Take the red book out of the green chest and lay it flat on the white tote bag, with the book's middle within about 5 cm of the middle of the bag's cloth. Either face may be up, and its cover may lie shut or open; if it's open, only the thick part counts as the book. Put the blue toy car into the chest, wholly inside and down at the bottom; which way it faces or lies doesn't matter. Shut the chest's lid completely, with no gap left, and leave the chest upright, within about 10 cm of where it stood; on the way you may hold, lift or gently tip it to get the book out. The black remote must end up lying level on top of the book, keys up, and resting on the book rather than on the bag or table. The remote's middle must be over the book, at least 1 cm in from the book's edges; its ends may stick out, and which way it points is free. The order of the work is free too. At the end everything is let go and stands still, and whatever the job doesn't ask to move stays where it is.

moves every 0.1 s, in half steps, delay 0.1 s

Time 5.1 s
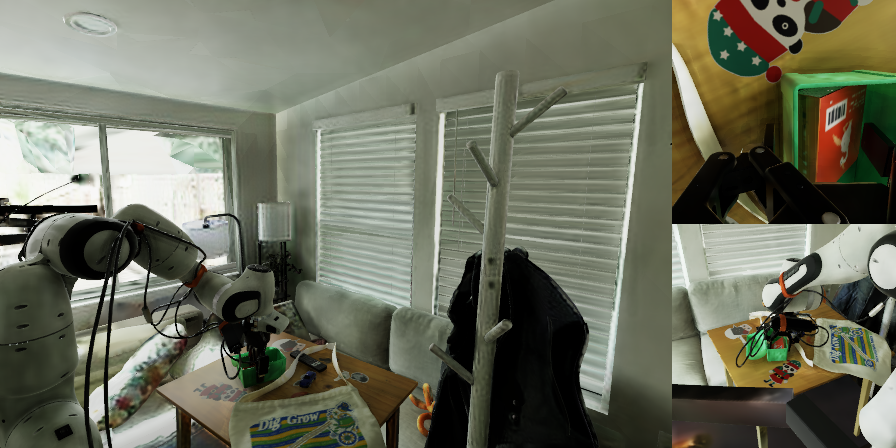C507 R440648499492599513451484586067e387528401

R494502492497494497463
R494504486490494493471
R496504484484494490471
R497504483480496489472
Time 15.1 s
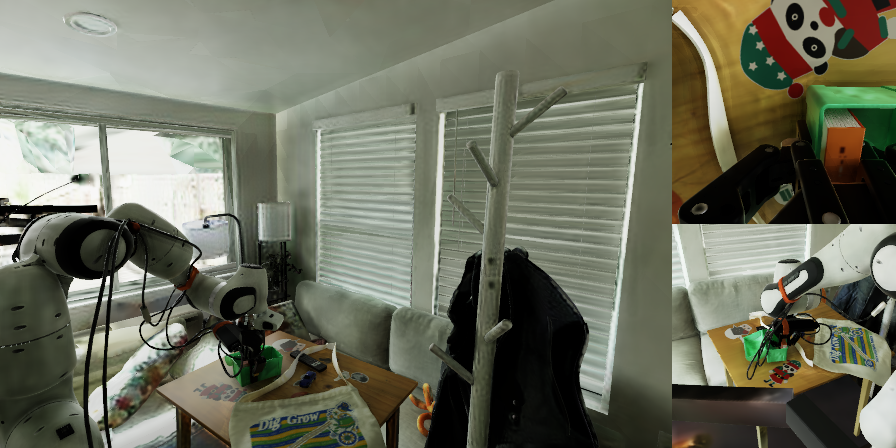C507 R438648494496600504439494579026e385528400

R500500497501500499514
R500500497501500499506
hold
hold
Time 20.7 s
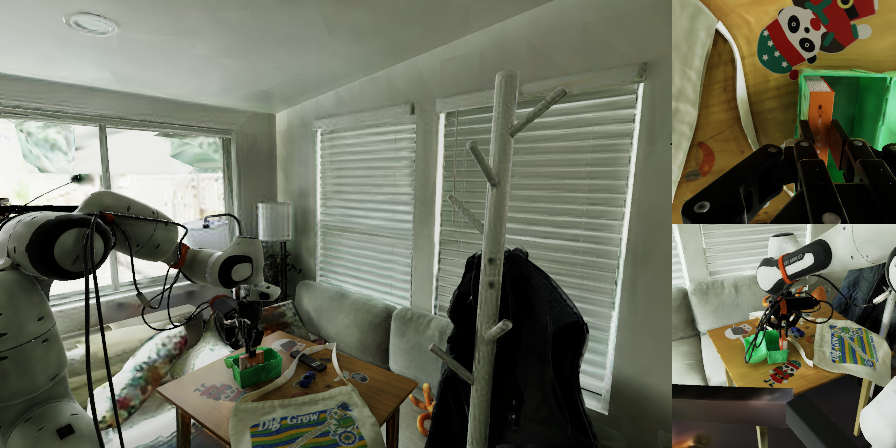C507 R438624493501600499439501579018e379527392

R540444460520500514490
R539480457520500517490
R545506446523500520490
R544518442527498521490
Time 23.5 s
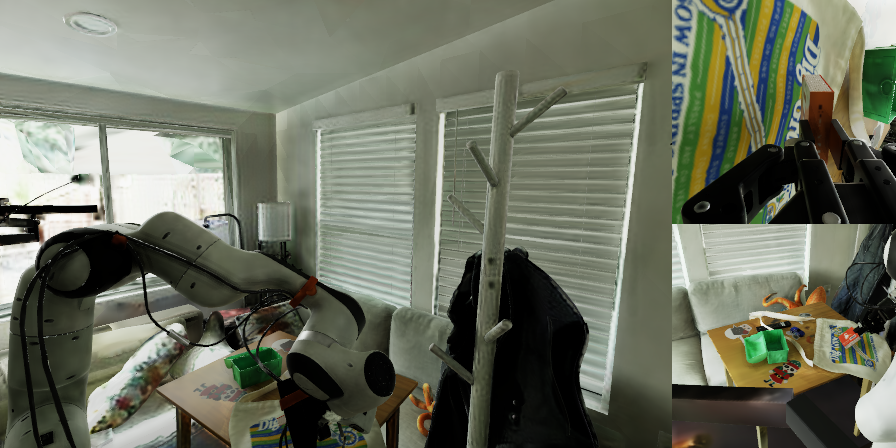C507 R480635436455565561464424554018e405532393

R533524496
R533524496
R533526496
R533522496
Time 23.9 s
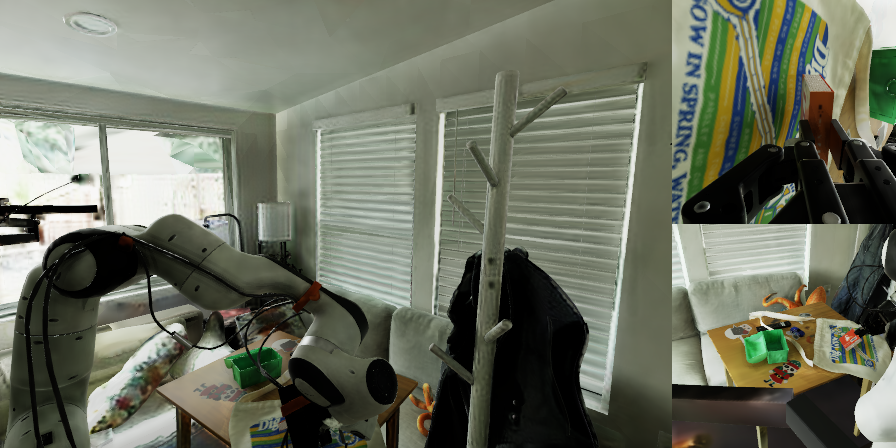C507 R480637435455565562464424554018e407532394

R531516497
R530512499
R528508500
R528508500
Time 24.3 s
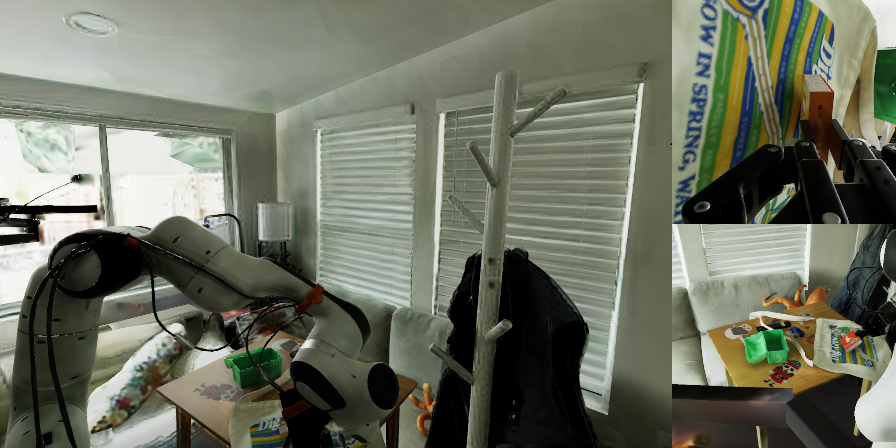C507 R480638435455565561464424554018e408533395

R528508500
R524510499
R516508501
R508508503
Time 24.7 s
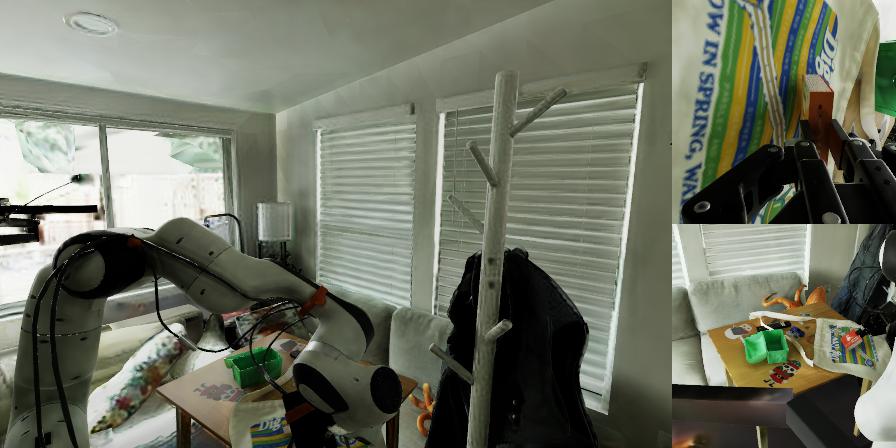C507 R483638435457564563464423553018e410534395

R503506503
R501504501
hold
hold
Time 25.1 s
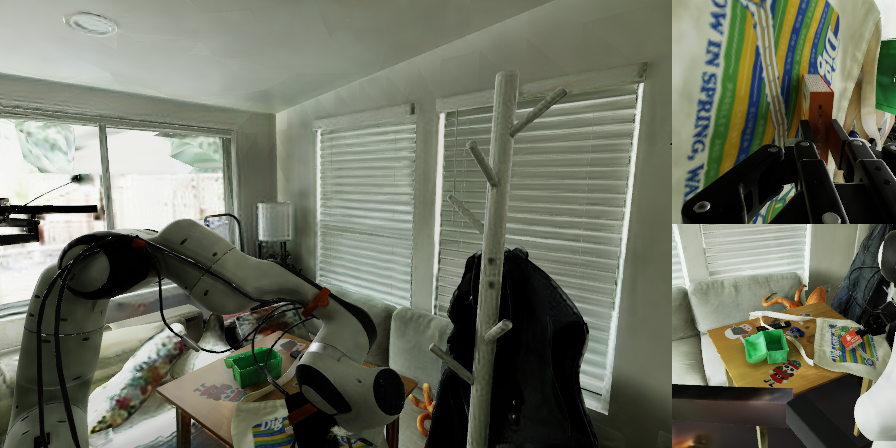C507 R484639435457564563464423553018e410534396

hold
R497504503500500500514
R496506504500500500510
R496512504500500500519
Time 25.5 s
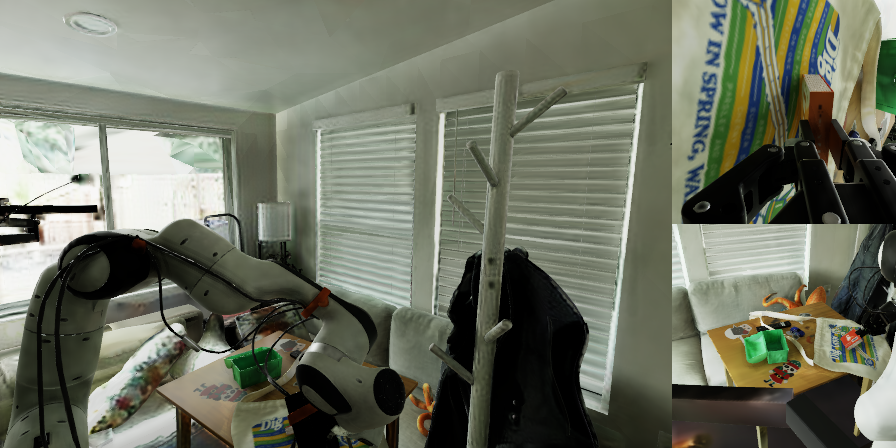C507 R484639435457564563464423553021e411534396

R496516507500500500511
R499524504500500500508
R500528500
R508520486
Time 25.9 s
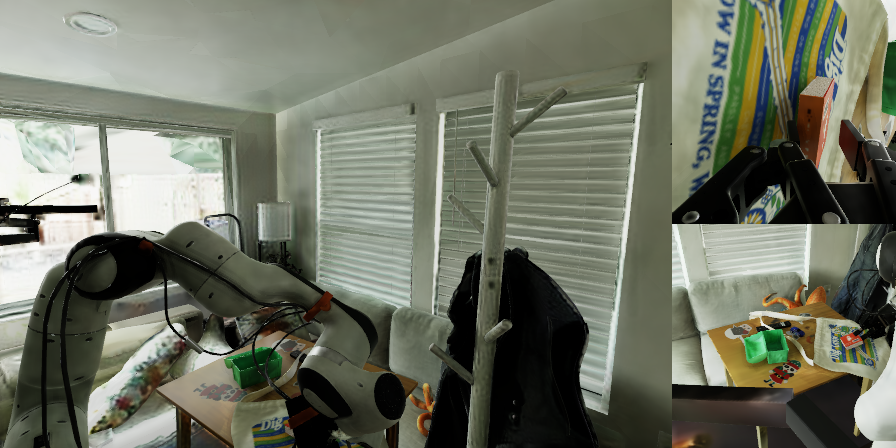C507 R484642436456564563464423553037e412535397

R518510473
R527480465
R528454463
R518432484497498494500
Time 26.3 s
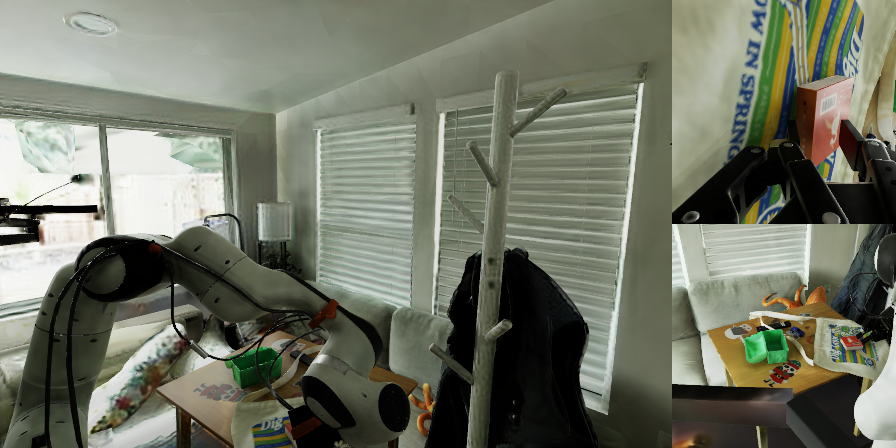C507 R486644432456564563464424553036e415536398

R506418506493494493500
R489434540486486486526
R475452568479484482526
R470470575477484480523
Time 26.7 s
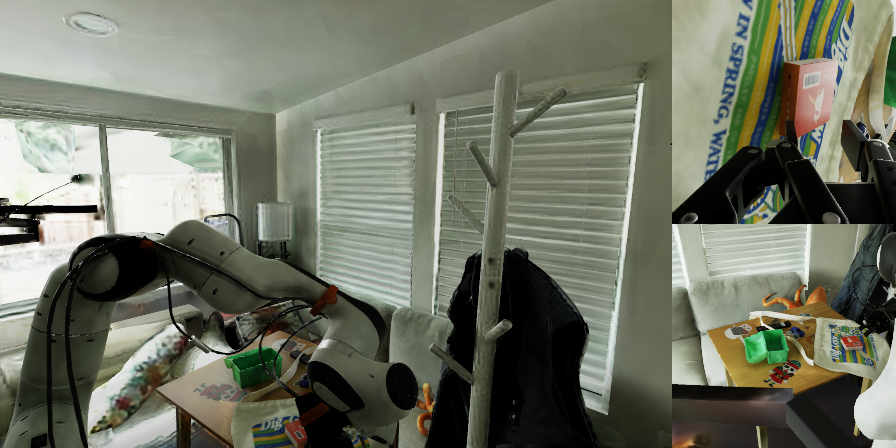C507 R490637434458568560457427553044e413535397

R469486582474486477514
R465494581474486477506
R466498568477488477500
R465498569477488477500
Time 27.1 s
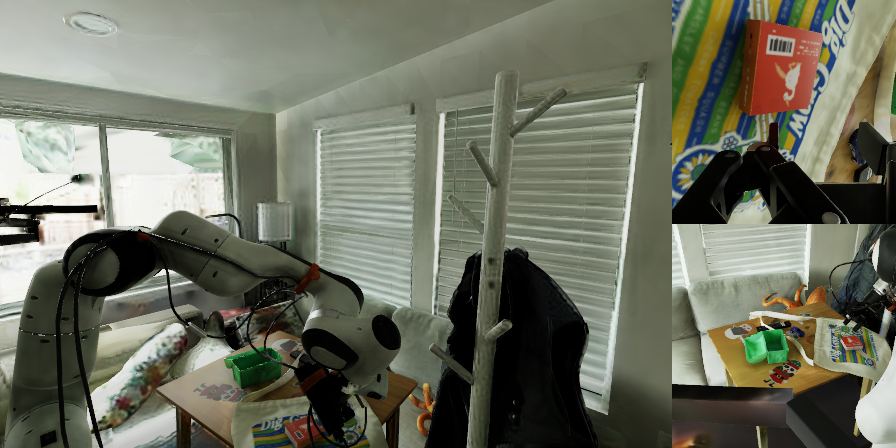C507 R488637449461580546442440555062e407533399

R466498571477488475500
R468496561479490476500
R468494567479488476500
R469494568477488475500
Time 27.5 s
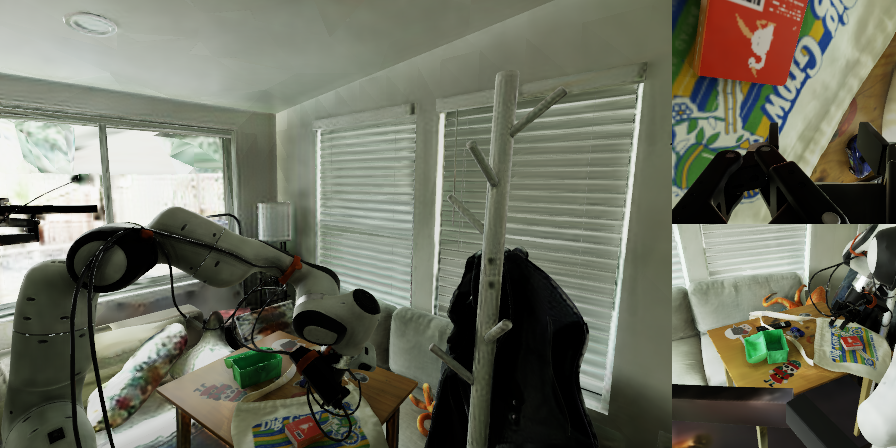C507 R486638461468588535431453555062e403532401

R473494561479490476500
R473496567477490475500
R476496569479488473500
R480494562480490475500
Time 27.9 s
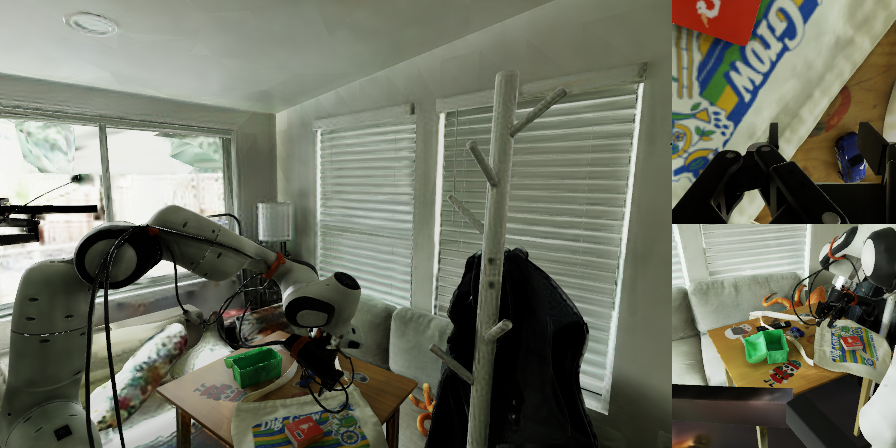C507 R483640472475594524423466553062e401532404

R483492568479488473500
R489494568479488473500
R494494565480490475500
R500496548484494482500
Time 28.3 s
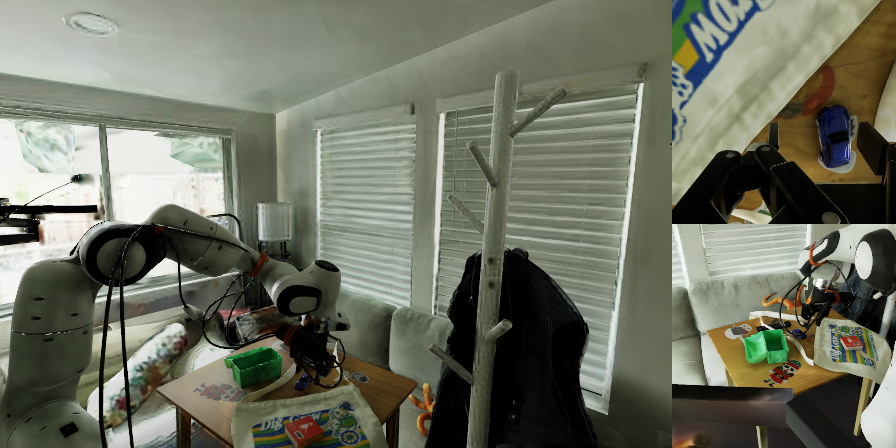C507 R480640483485598513415480549062e399532407

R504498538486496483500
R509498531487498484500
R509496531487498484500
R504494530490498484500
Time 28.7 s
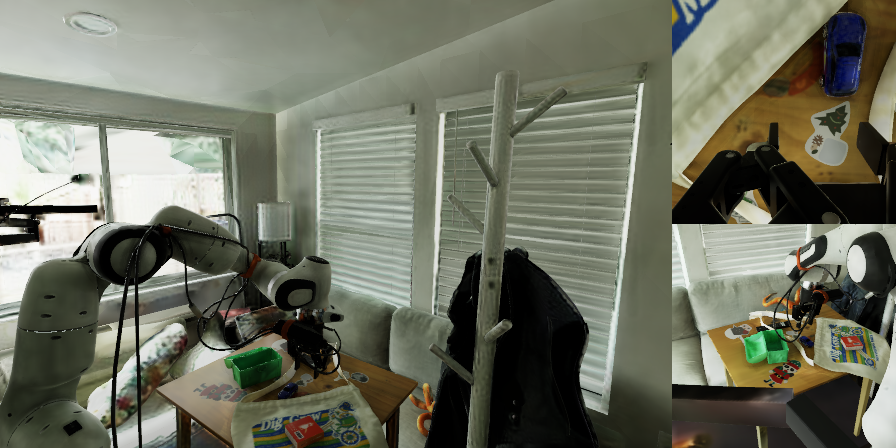C507 R479641489491599507412489545062e399534411

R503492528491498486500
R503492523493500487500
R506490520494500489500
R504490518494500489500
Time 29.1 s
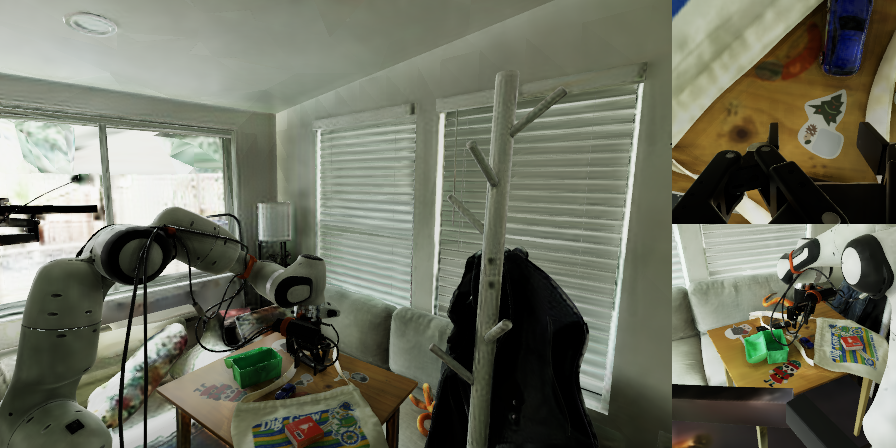C507 R478642494495600503410494543062e399535414

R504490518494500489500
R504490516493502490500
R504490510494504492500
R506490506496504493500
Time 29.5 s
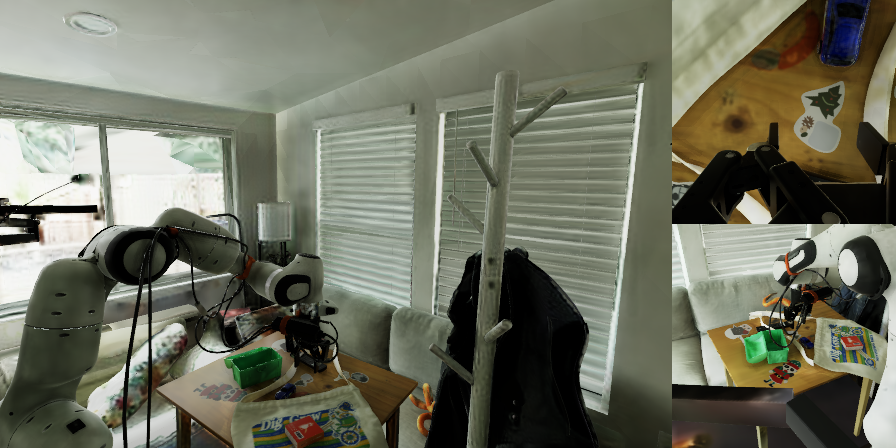C507 R478642496497600501409497541062e399535416

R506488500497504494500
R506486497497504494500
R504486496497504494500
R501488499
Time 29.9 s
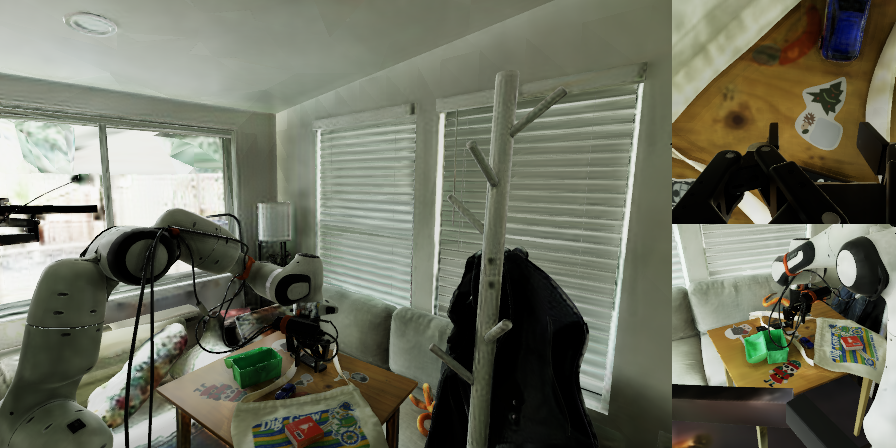C507 R479642497498600500409498542062e400536416

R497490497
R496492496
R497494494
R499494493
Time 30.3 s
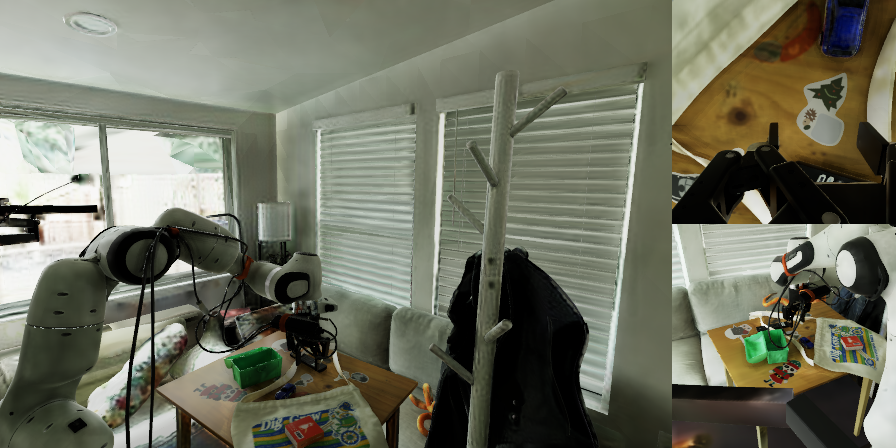C507 R479641497500600499410500543062e399535416

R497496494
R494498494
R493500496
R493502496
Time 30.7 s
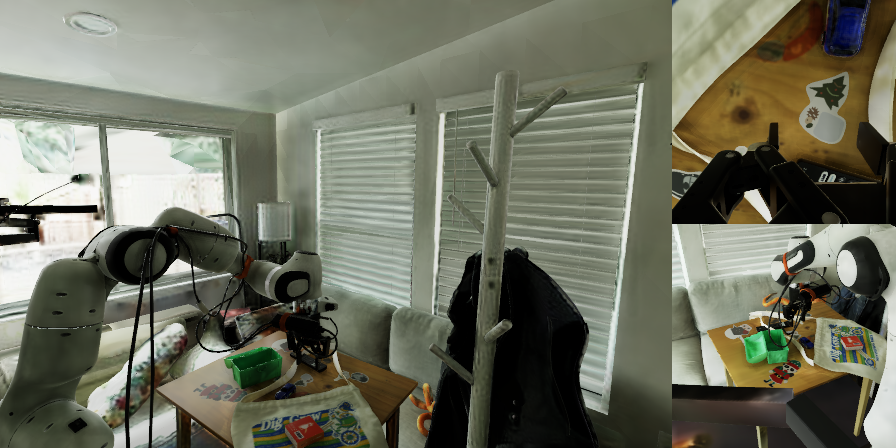C507 R480640497501600500410501543062e399535416

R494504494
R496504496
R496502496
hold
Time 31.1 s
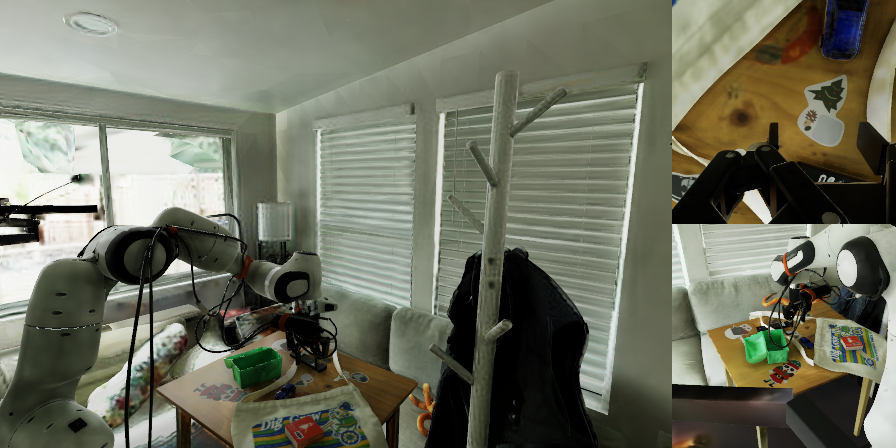C507 R479641496500600499410500543062e399535416

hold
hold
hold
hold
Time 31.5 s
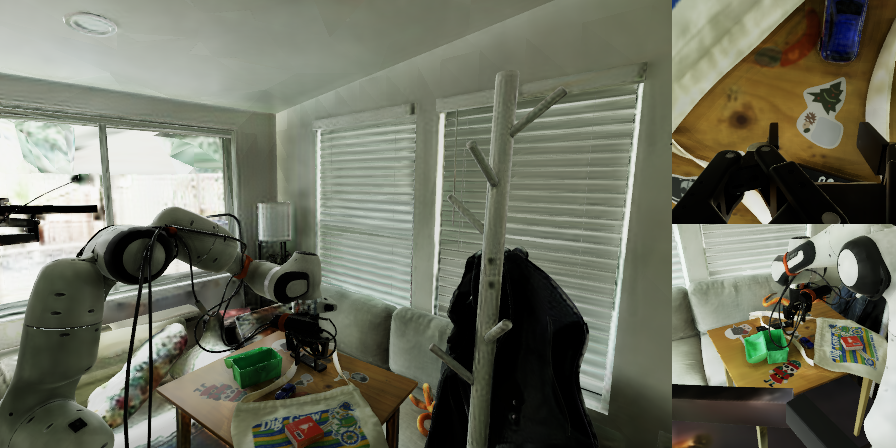C507 R479640496500600499410500543062e399535415

hold
R482506479500502500492
R463510458500504500492
R457510452501504499495
R449508444504508499500
R449506444506508497500
